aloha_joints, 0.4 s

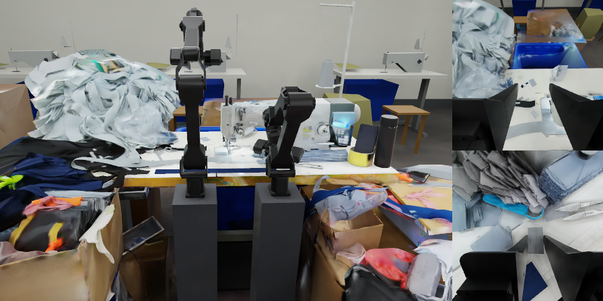R joints 1 58 20 -27 16 32, 208 -185 15, 41 -28 -87, -57 -82 -1, 20. L joints 0 78 101 -63 0 0, 352 139 362, 77 0 -64, -1 -100 0, 48. Camera -944 91 525, 93 -5 -37, -5 -100 1
[-0.009, 1.357, 1.762, -1.091, -0.003, 0.006, 0.55, 0.009, 1.010, 0.348, -0.472, 0.287, 0.555, 0.23]

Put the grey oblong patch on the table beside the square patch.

[-0.009, 1.357, 1.761, -1.091, -0.003, 0.006, 0.55, 0.095, 0.885, 0.349, -0.555, 0.349, 0.616, 0.11]
